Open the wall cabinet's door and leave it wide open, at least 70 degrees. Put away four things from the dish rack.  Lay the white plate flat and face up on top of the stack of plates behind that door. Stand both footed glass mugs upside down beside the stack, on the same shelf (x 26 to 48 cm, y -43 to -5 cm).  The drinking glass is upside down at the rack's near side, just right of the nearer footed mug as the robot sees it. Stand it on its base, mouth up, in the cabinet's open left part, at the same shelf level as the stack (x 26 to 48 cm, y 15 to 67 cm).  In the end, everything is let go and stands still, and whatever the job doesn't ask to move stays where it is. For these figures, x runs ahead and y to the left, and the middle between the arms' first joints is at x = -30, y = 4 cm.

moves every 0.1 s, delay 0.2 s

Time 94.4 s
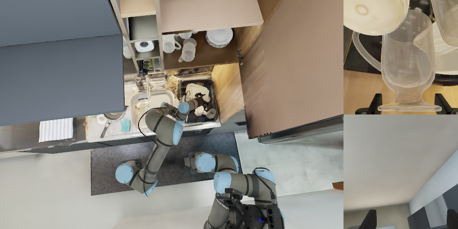C576 R525631213423439519510518598088 L573850374569558544446500584069

L500481502
L500481502
L500478501
L500479501
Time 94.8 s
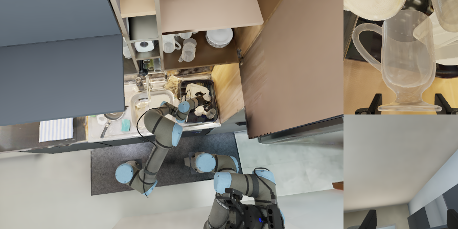C576 R525631213423439519510518598088 L573845374569558544446500584069

L500479501
L500482502
L500487502
L500493502
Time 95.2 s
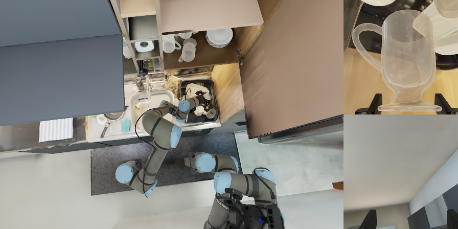C576 R525631213423439519510518598088 L573839374569558544446500584069

L500495501
L500495501
L500495501
L500495502
L500496501
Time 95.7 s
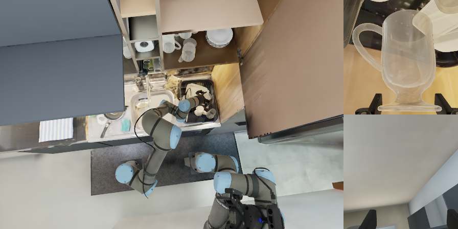C576 R525631213423439519510518598088 L573838374569558544446500584069

L500498501
L500498501
hold
hold
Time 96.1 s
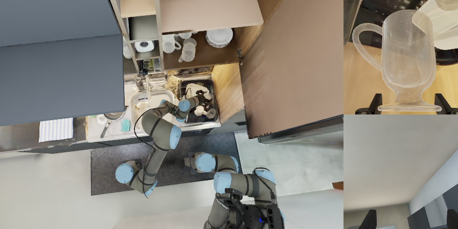C576 R525631213423439519510518598088 L573837374569557544446500584069

L501496502500499501490
L504486505499498501490
L509470509499495501490
L514452511499493501490
L517435512499491502490
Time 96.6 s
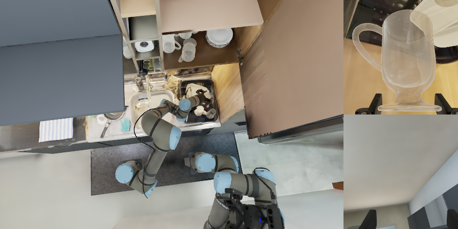C576 R525631213423439519510518598088 L574834376568558545445500583069

L517419511499490502490
L516405506499489502490
L513392499499487501490
L508382491499486501490
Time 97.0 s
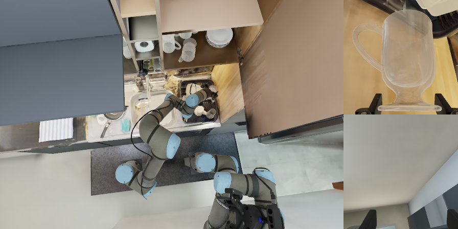C576 R525631213423439519510518598088 L580805381560560553434500575069

L501376482500485500490
L493372473501486500490
L485373464501486500490
L477377459501486499490
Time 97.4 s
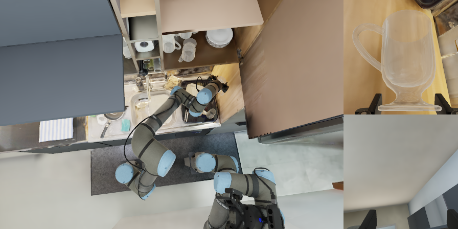C576 R525631213423439519510518598088 L581766377550561561423500564069

L470385455502487499490
L466396454502488498490
L465411456502490499490
L468428461502492498490
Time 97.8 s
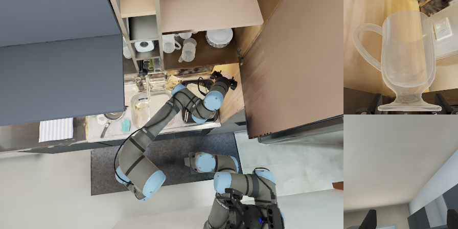C576 R525631213423439519510518598088 L572722362539560570413499549069

L474447469502494499490
L484468480501496499490
L493486491
L499497498
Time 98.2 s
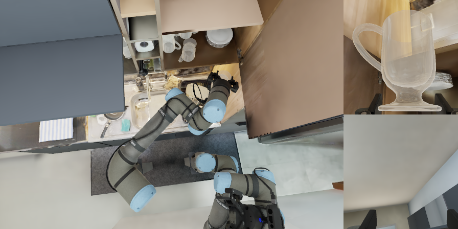C576 R525631213423439519510518598088 L561696349533557575408500540069

hold
hold
hold
hold
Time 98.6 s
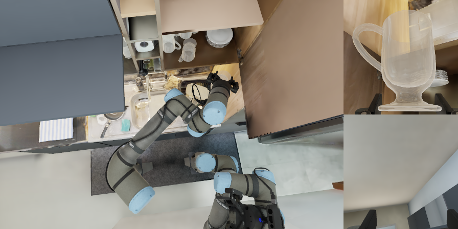C576 R525631213423439519510518598088 L560694347532557575408500539069

L500501512500499500490
L498501543500496500490
L493504583500491500490
L484509613499488500490
L475515620499487500490
L470516607500488500490
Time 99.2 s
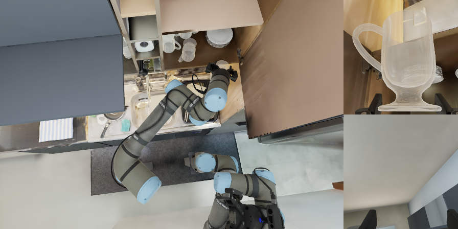C576 R525631213423439519510518598088 L559694366527557578406500533069

L476515573500492501490
L487509534500496501490
L497504509
hold
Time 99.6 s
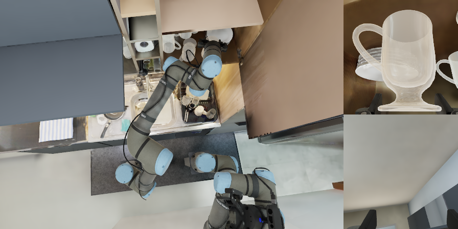C576 R525631213423439519510518598088 L549699400517557580402500520069

hold
hold
hold
L500503500
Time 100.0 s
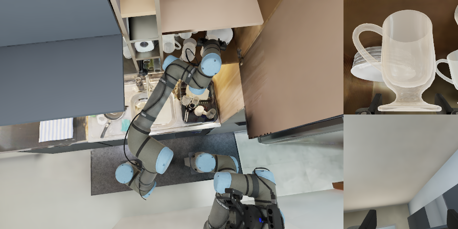C576 R525631213423439519510518598088 L549699402516557580402500520069

L500503500
L500504500
hold
L499501499
L499500499
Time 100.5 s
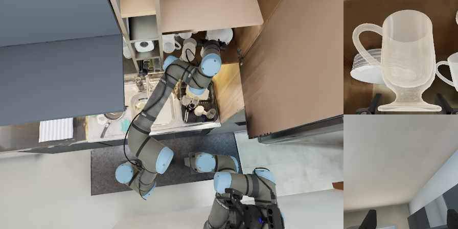C576 R525631213423439519510518598088 L549701402516558580402500520069

L499501499
L499500499
L499500499
L499500499
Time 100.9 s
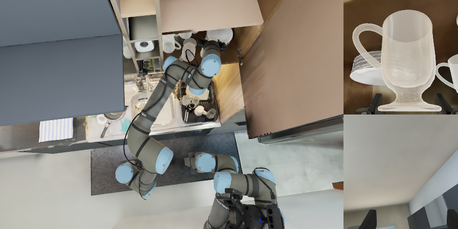C576 R525631213423439519510518598088 L549702402516558580402500520069

hold
hold
hold
L500499499500500500519
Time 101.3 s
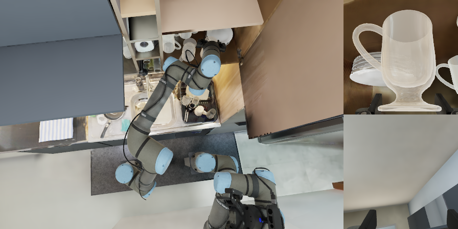C576 R525631213423439519510518598088 L549702402516557580402500520069

L499498498500500500519
L500498498500500500519
L500499499500500500514
hold
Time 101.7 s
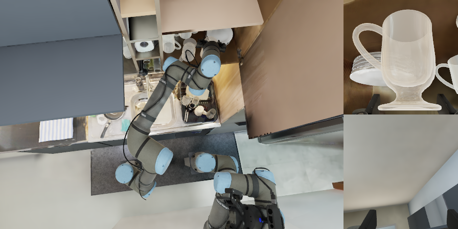C576 R525631213423439519510518598088 L549702401516557580402500520080

hold
hold
L497499488500497500500
L488496458499491500500
L475491421500483500500
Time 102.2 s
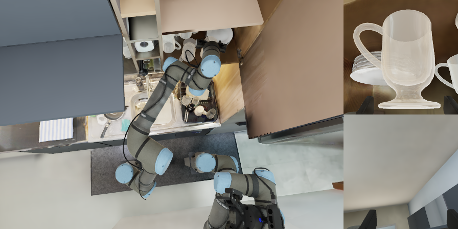C576 R525631213423439519510518598088 L549702401516557580402500519087

L462486399502479500500
L457487402504480500500
L465491431504486500500
L482496467502494500500
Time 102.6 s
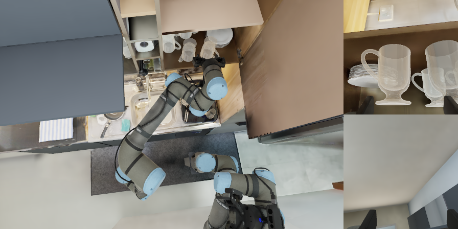C576 R525631213423439519510518598088 L539699373499557582400499499087

L495499492
hold
hold
hold
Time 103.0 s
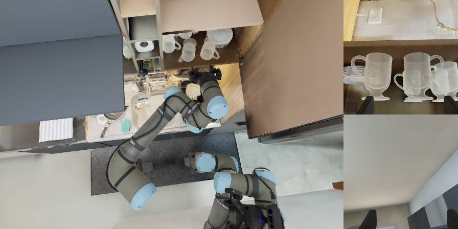C576 R525631213423439519510518598088 L533697360492554583400500490087

hold
hold
hold
hold
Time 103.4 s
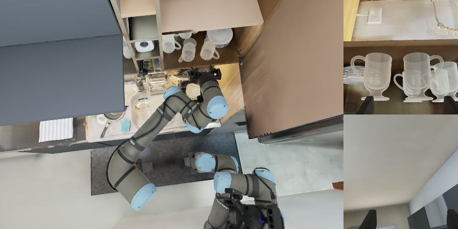C576 R525631213423439519510518598088 L533697361492554583400500490087

hold
hold
hold
hold
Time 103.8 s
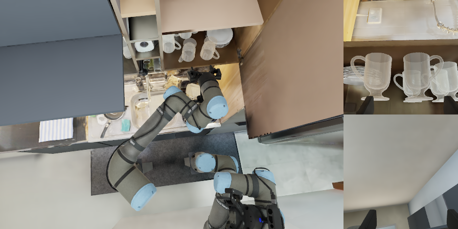C576 R525631213423439519510518598088 L533697361492554583400499490087

hold
hold
hold
hold
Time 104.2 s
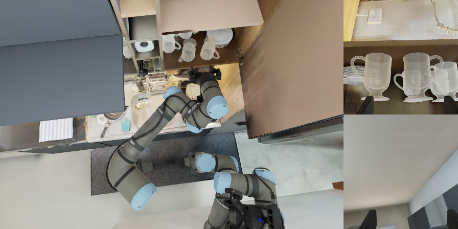C576 R525631213423439519510518598088 L533697361492554583400499490087

done
